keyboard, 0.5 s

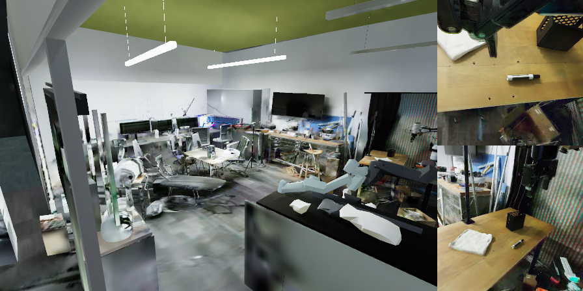R 3356 833 3561, 14 97 21, 79 -24 57, 87. Camera 1231, 0 25 97, 100 0 0

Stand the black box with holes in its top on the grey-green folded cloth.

> d12 f47 w115 k4 q23 l1
